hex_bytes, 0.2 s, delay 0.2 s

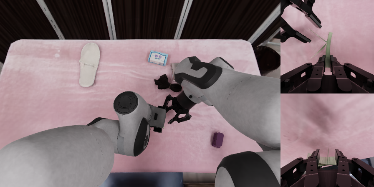R 131 776 203, -51 77 -38, 68 10 -72, 33. L 52 772 176, 26 96 5, -21 11 -97, 10. Camera 849, 1 93 38, 100 -1 0

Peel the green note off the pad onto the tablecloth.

800800800800800800FFF800800800800800800FEF
